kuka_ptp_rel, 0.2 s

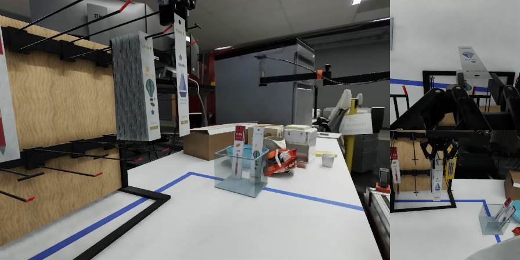R joints 17 -26 3 -132 0 106 14, 392 141 395, -1 0 -100, -10 100 0, 33. Camera 191 398 267, 54 -83 -13, -84 -54 -2

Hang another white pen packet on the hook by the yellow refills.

GRIP(0.0)
